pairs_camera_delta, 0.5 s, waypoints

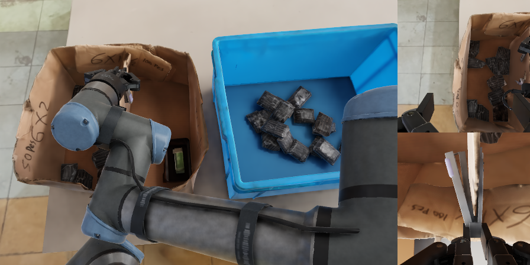R -204 -158 727, 0 -49 87, -99 -12 -6, 15. L -377 -58 452, -10 -11 99, 99 -6 9, 88. Camera 836, 4 -38 -92

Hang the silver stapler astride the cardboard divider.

R: position x=+0 y=+2 z=+6 grip=-14
